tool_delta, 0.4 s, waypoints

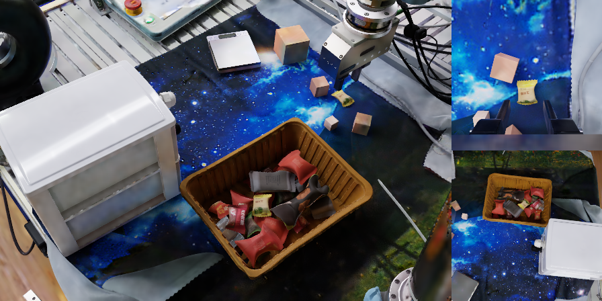R 260 673 704, -1 100 0, 83 0 56, 41. Camera 724, 1 79 61, 100 -1 0

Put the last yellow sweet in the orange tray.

R499500538
